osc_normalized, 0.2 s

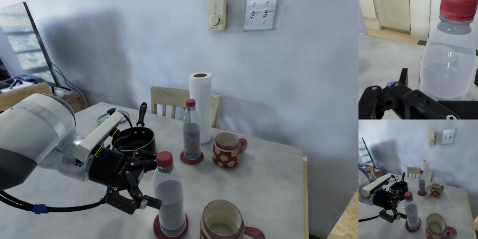R 491 -278 140, 32 -90 -30, -94 -34 0, 88. Camera 283 -453 452, 74 47 -48, 50 -86 -7

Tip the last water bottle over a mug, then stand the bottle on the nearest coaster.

[-0.074, 0.207, 0.095, 0.000, 0.000, 0.000, -1.00]
